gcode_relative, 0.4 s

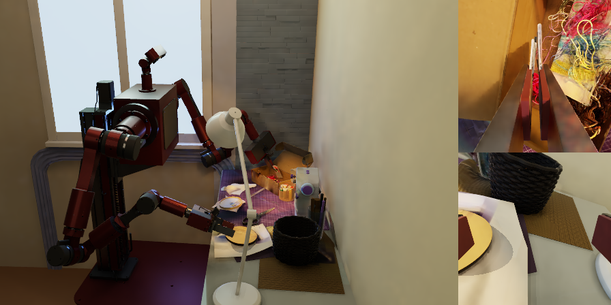R 392 -433 104, 94 -2 -35, 10 -95 30, 92. L 520 195 96, 48 13 -87, -52 -76 -39, 5. Camera 526 -1711 852, -10 93 -34, 99 11 0

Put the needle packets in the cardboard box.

T2 G91 G1 X-4.3 Y4.8 Z-19.0 A1.1 B-2.4 C-1.9 S0.0
